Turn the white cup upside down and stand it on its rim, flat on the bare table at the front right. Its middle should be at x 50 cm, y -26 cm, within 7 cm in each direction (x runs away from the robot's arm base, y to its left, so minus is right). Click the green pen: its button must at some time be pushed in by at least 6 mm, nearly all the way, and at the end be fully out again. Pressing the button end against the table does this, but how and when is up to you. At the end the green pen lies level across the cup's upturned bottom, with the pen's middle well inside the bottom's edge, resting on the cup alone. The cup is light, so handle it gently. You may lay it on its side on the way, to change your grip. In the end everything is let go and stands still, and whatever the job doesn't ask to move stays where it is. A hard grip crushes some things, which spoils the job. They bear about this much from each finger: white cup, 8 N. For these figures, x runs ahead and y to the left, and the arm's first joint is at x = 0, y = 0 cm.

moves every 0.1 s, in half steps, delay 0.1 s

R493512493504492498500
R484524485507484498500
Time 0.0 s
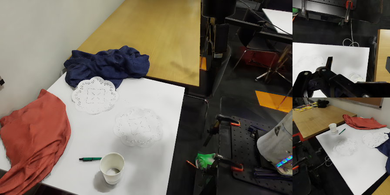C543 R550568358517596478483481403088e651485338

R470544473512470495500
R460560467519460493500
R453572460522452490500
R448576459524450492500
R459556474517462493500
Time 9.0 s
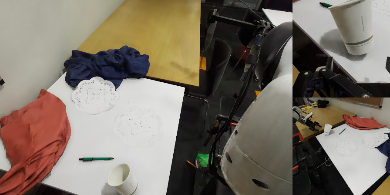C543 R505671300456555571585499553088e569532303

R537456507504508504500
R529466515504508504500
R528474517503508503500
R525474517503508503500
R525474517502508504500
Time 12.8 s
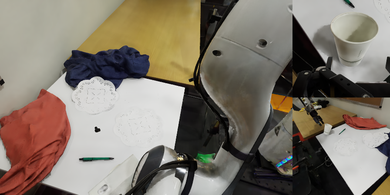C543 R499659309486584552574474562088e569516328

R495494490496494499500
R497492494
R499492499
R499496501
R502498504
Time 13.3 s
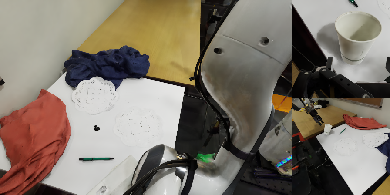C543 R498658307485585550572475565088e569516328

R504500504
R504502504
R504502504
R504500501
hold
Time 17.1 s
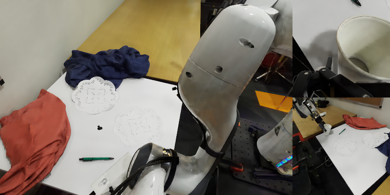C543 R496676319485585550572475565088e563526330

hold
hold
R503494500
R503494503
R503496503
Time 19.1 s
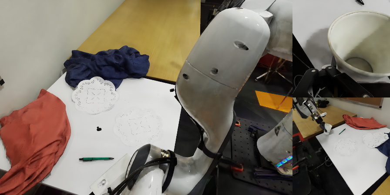C543 R495677319485585550572475565075e562527330

hold
R500490500
R501480499
R501472499
R504466498
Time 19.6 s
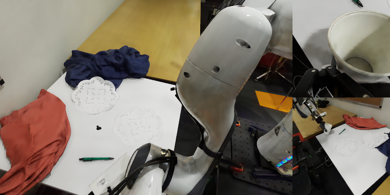C543 R495675319485585550572475565075e562526330

R504474498
R506484500
R506494500
R506500500
R504502498
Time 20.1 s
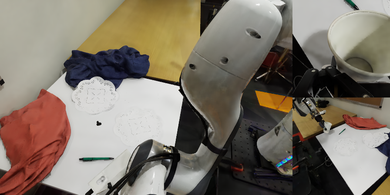C543 R495671319484585551572475565075e564523330

R503502497
hold
hold
hold
hold
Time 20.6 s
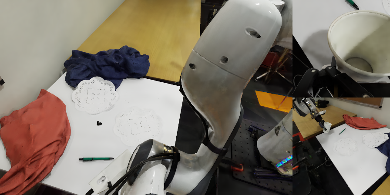C543 R495671319485585550572474564075e564523331

hold
R505500524494504500500
R514498550489510501500
R522496574483516501500
R529496588479520503500
R532492593475520504500
R526494564480516504500
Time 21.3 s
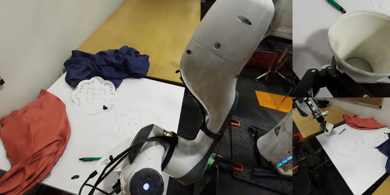C543 R498671330490588547577477560075e565521337

R527492559482514505500
R527492559482514505500
R529494569479516505500
R524494560482516505500
R526496567482516505500
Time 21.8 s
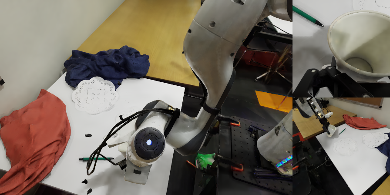C543 R502671344493592539583484553075e568516347

R528496568482514502500
R529498575480514504500
R523498561483512504500
R522498565483512504500
R523498567483512504500
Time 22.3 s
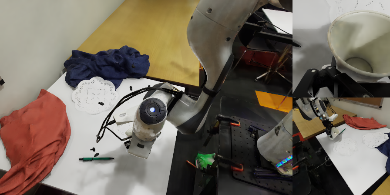C543 R507671358497595531588488546075e571514356

R525498574482514505500
R520498561485512505500
R520498564483512507500
R520498567482512505500
R524498575482514505500
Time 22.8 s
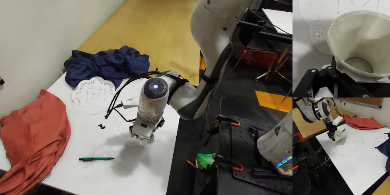C543 R512671372499597523592492538075e575513365

R519496563485512505500
R517498564485512505500
R519498563483512507500
R518498570482514505500
R513500557485510508500
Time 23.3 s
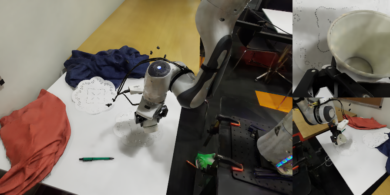C543 R517671387500599515595495530075e580513375

R515502562483512507500
R515506564483512507500
R515508570481514507500
R510512560485512505500
R510516566483514507500
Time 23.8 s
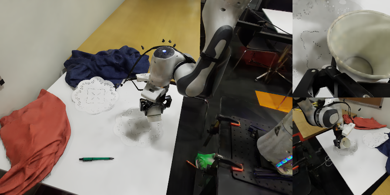C543 R522670401500600507598499521075e587513385

R506520570482516505500
R506522580480518504500
R501522568485514502500
R502524572483516504500
R504528573480520504500
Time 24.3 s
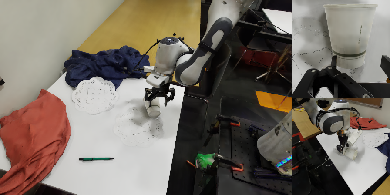C543 R527670414498600497599502511075e596515395

R506528583478524504500
R499526569482518502500
R499530569480520504500
R498532562478522504500
R499532561478522504500
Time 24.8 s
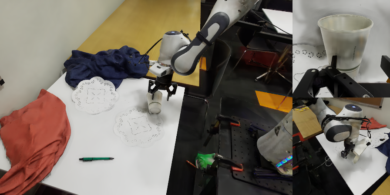C543 R531671426496599486600503498075e604521404

R499532555480518504500
R497536548476522503500
R495538538475526501500
R495540533475526501500
R496546526475526501500
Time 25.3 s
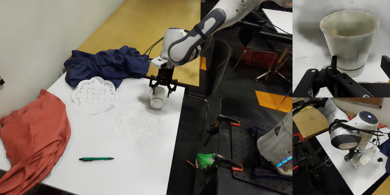C543 R532672434492596474599504484076e610527410

R495548517475526501500
R491544510475526504500
R486542509478524504500
R486538509480522504500
R488532511485516502500
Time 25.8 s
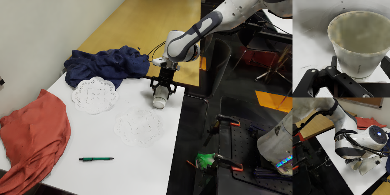C543 R533677435487592462595501469076e614534415

R489526509490510502500
R491522510494506500500
R492522509
R493520510
R495520509
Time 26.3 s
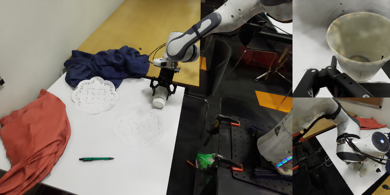C543 R532678435484590458593500464076e615538417

R495520509
R496520507
R496518507
R497516506
R497516506
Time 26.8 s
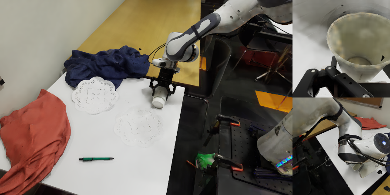C543 R532679436484589457593500464076e615539417

R497514506
R499514504
R499514504
R499514504
R499514504
R499514504
R499514504
R499514504
R499514504
R499514504
R499514504503502500513
R499514504503502500513
R499514504503502500511
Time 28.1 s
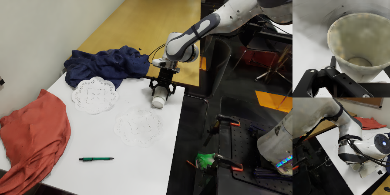C543 R532680436484589457593500464082e615540417

R500508506
R500498506
R500494506
R503494503
R506494503
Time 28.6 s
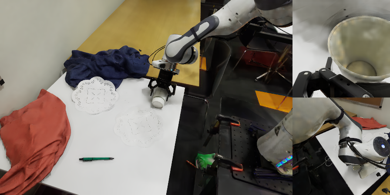C543 R531682436482589457593501462089e614542418

R507494501
R507494501
R507494501
R506486500508498494500
R506478497515498492500
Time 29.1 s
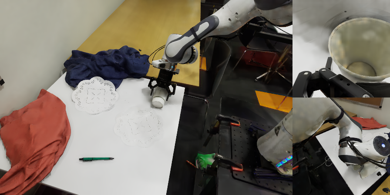C543 R531682437483589458593501463089e614541417

R504472496529498489500
R505466491537498485500
R511466488544498481500
R514466488547498481500
R516470488550498480500
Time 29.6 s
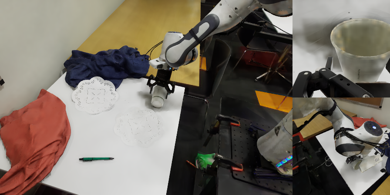C543 R530678439490597477593501464089e606532411

R518474489550498480500
R519478488549498482500
R519480488549500482500
R518482489547500483500
R518486489546500482500
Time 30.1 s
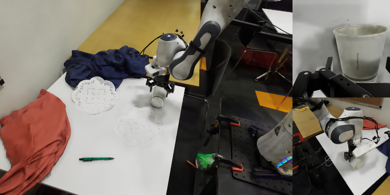C543 R531674440502599511594502467089e589521394

R516488488546500482500
R518492489546500482500
R518498489546500482500
R519502491546500482500
R521514495547500481485
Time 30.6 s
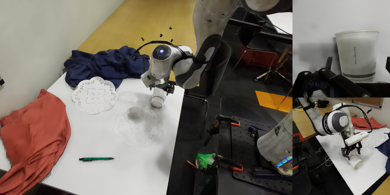C543 R530669439511590541595503468089e574519372

R524522503548500476485
R524530506550500475488
R522532512551500476500
R515532516546500479500
R511532521540500482500
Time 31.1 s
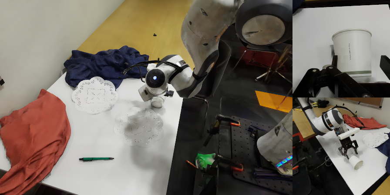C543 R532669437519574565595502469073e564524353

R510528522528500484500
R512526522518500489500
R514522521511500491500
R515518519507500493500
R516518515504500493500
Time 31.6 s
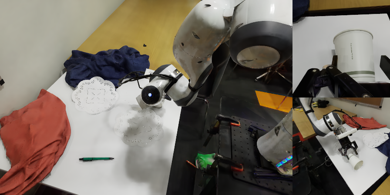C543 R531670438522564574595502470073e559531346

R516518512504500493500
R513520509503502494500
R509518505
R504514501
R500508500
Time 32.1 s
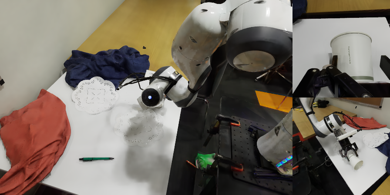C543 R534672440524561575595500470073e558533346

hold
hold
R500496497
R501496496
R501496496
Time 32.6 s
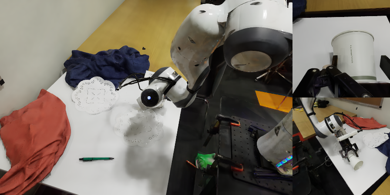C543 R533673440524561575595500470073e558534347

R501496496
R503496497
R503496497
R503496497
R500500497500498500500
R500506497500496500500
R499514499499494499500
R499522499500492500500
R497524500500492500500
R499530501499494501500
R499534501
R496534502
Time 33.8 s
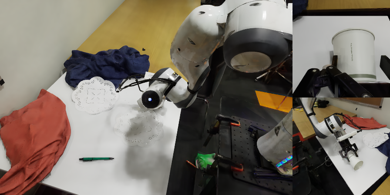C543 R533674440523561576596499472073e558535347

R493534502
R492534503
R490530505
R490528505
R490524505
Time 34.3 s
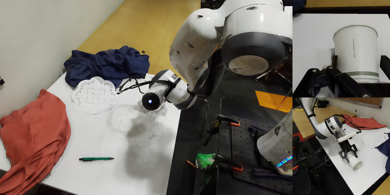C543 R534676439523561576596498472073e557536347

R490524505
R492522503
R492522503
R493520505
R496512507
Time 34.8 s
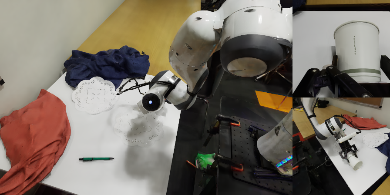C543 R533678439522562576596499473073e557537347

R496506507
R499502504
hold
hold
hold
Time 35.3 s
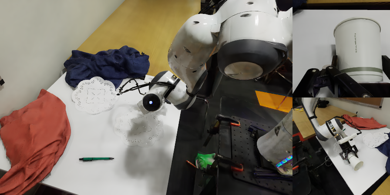C543 R533679440521562576596500473074e556539347

hold
R500490497
R500480497496500502500
R500468497486500504500
R501456496476502505500
R505446494462502509500
R512440492451504510500
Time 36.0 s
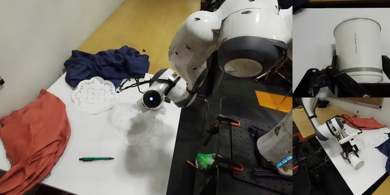C543 R531678441518566573597501474074e558537350

R518442489444506511500
R516446485440506513500
R513452479440506513500
R511456475440504516500
R510460474441502514500
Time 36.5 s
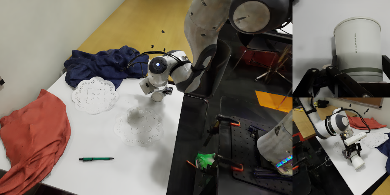C543 R531673443514587548595501470074e569523369

R508464473443500516500
R508468473443500516500
R511470473443498516500
R514474472443498513500
R513476474443498513500
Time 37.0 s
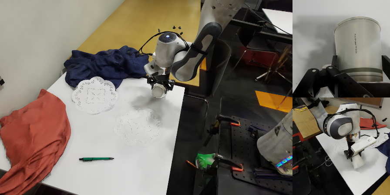C543 R531670442503599516594502466074e588518390

R507480477444496514500
R499488477443496516500
R495498476441496517500
R490506475440496519500
R486510477440496522500
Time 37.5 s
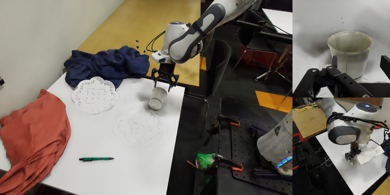C543 R534667441493599484593500464074e605520404

R482510475440496522500
R478512477440496524500
R478512477440496524500
R480512477456494519500
R483518477460494518500
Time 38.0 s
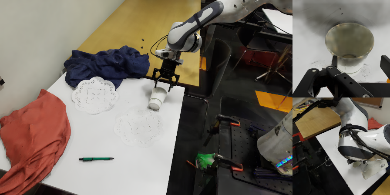C543 R534669441482588456592499461074e615532414

R489522474464494516500
R494524471467494513500
R500526470468494512500
R494518473471494514500
R492508479478492512500
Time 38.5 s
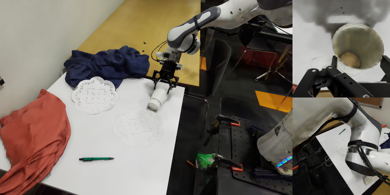C543 R533672441476578442592498460074e618542419

R492510479485492511500
R492510479489492509500
R492510479493492507500
R492510479493492507500
R492510479493492507500
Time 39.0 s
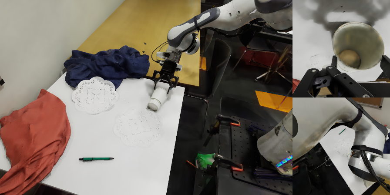C543 R533672441475575438592498460074e618546420

R493510478493492507500
R492510479493492507500
R493510478493492507500
R493510478493492507500
R493510478493492507500
R493510478493492507500
R493510478493492507500
R495500485493492507500
R497488489493492507500
R500474494499494504500
R501460499503494503500
R501456496514494496500
R499452489526494492500
R500456476537494482500
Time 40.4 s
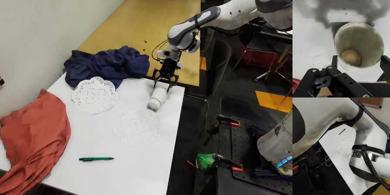C543 R532670444474577441591499459074e618544419

R501460460544494475500
R505464453548494471500
R510466453551494468500
R518468457552496469500
R522468461552498469500
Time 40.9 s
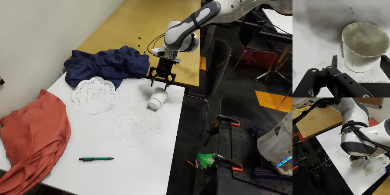C543 R528668442484592464591500458074e611530412

R524468465552498469500
R522470466552500469500
R520474469551500470500
R518476471552502472500
R516478474551502473500
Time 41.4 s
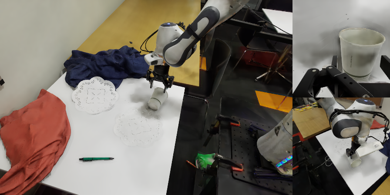C543 R528667439501600496590497457074e596519397

R514480475551502473500
R513482477551502473500
R510482480550502475500
R510484480550504475500
R512486484551504473500
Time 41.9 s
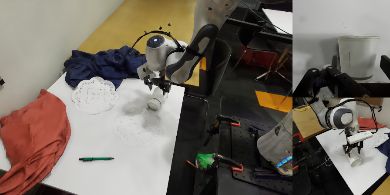C543 R528667437516594529589498455074e580517380

R515494489551506470500
R512498492552506472500
R507508498550506472500
R503512506544504475500
R502514510539504478500
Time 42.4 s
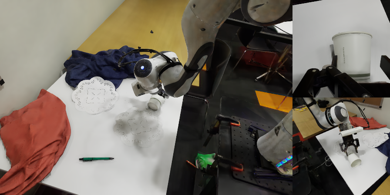C543 R529668433530579554588499453074e568521364

R502510513528504484500
R504506514523502486500
R504502514521502489500
R505502512521502489500
R505502507519502488500
